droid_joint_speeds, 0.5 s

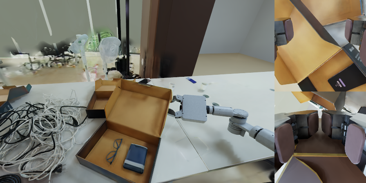R joints -42 40 30 -71 156 55 52, 648 -158 136, 31 94 -13, -86 22 -45, 20. L joints -33 23 13 -99 -68 113 -17, 479 862 189, 16 57 -80, -4 -81 -59, 102. Torso joints 97. Base. Camera 54 -5 609, 84 -4 -54, -2 -100 3

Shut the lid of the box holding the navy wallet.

[0.62, -0.16, 0.08, -0.51, -0.79, 0.13, 0.12, 0.80, 0.55, 0.47, 0.43, 0.34, 0.59, -0.10, -1.27, 0.01, 0.000, 0.000, 0.000, -0.002]
